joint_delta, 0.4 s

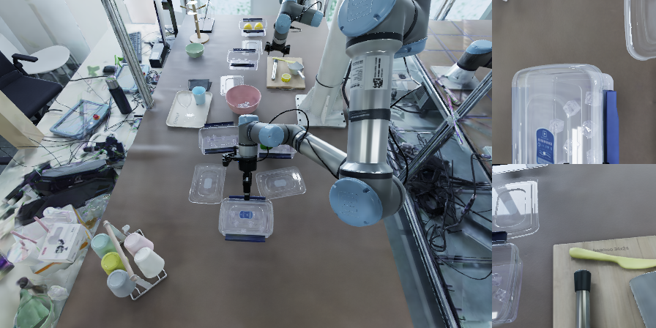R joints 16 -75 130 -132 92 172, 247 -353 140, 2 -51 -86, -99 10 -8, 88. L joints -41 -88 -113 -75 -96 -50, 388 621 100, 0 61 -79, 0 -79 -61, 32. Camera 368 1123 1015, 3 -59 -81, -100 -4 0

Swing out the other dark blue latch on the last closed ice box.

L507494509498502495499
